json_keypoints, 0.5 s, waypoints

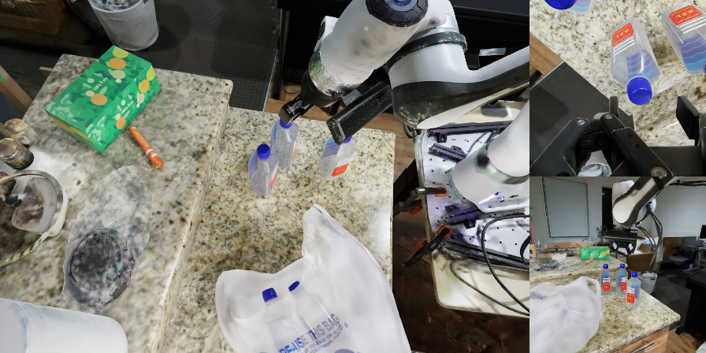R 533 8 229, 24 -24 -94, 73 69 1, 58. Camera 582 451 808, 2 -44 -90, -100 -7 1
{"arm": {"points": [504.3, 36.7, 341.9, 504.8, -18.7, 228.6, 561.3, 34.9, 229.4]}}

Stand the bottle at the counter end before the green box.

{"arm": {"points": [506.9, 32.7, 342.4, 509.7, -23.3, 229.5, 563.3, 32.3, 229.7]}}
